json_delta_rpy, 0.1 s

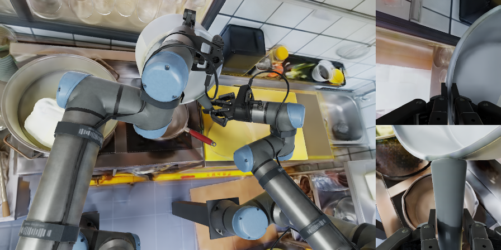R 426 -156 291, 32 66 -68, 88 -48 -5, 34. L 563 -20 531, 77 -40 -50, -55 -3 -83, 6. Camera 147 190 1036, 26 -32 -91, -9 -95 31

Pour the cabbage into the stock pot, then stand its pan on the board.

{"right": {"position": {"x": -2.6, "y": -6.5, "z": -0.8}, "rotation": {"roll": -0.3, "pitch": 0.8, "yaw": 0.2}, "grip": 0.00}, "left": {"position": {"x": 0.0, "y": -4.3, "z": -3.7}, "rotation": {"roll": -0.3, "pitch": 0.9, "yaw": 0.1}, "grip": 0.00}}
